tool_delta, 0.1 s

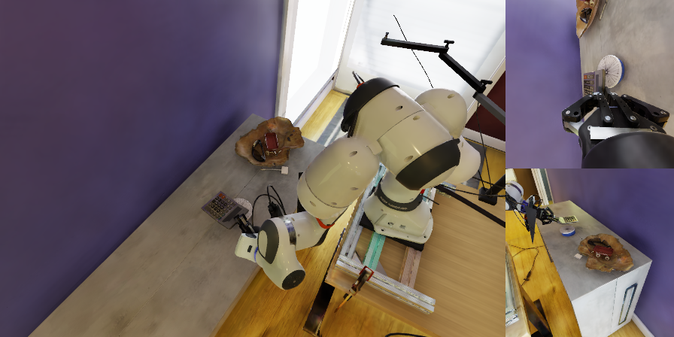R -53 943 518, -45 47 76, 36 87 -33, 11. Camera 1032, 0 79 62, 100 0 0

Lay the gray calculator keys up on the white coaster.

R538508501501522511489
